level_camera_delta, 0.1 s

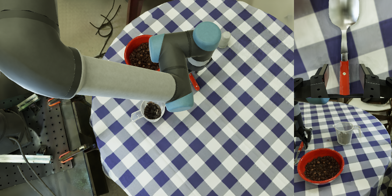R 158 909 336, 0 100 0, 91 0 42, 45. Camera 935, 0 97 25, 100 0 0

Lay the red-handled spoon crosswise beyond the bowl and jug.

R501468499500500500501
